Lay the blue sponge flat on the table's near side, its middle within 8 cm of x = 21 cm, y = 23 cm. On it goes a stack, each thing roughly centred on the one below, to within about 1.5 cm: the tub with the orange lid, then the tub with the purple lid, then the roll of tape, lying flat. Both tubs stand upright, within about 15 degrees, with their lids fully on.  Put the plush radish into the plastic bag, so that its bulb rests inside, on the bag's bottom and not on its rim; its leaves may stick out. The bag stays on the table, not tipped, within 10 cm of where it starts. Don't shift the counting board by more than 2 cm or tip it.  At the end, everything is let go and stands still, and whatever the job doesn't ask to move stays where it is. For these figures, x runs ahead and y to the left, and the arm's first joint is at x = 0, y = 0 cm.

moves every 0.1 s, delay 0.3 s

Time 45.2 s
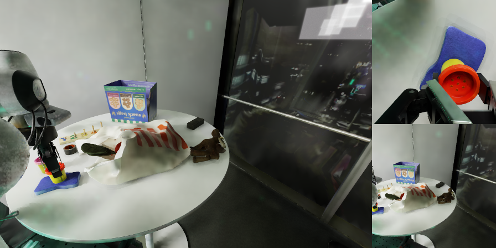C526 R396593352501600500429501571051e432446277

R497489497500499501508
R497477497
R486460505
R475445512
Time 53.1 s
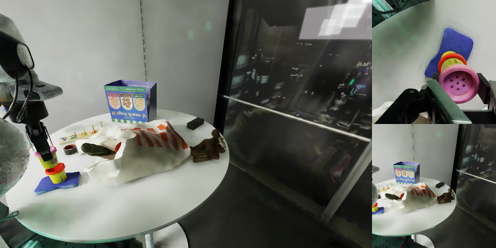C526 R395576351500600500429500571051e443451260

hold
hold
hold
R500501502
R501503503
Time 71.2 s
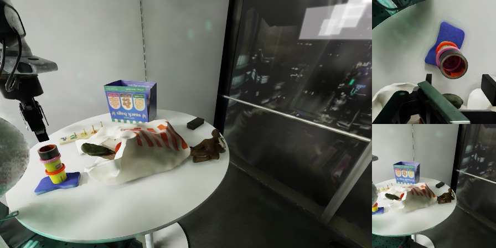C526 R396560353500600501430500571067e448455252

hold
hold
hold
hold
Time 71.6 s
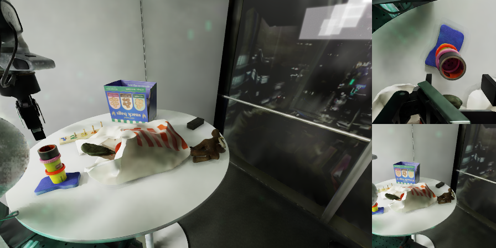C526 R395559352500600500430500571067e448455252

hold
hold
hold
hold
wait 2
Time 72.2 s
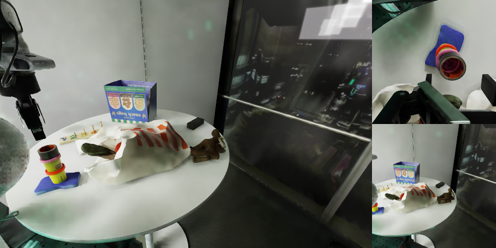C526 R395559352500600500429500571067e448455252

hold
hold
hold
hold
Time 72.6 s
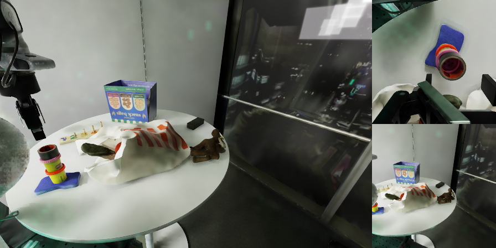C526 R395559352500600500429500571067e448455252

done
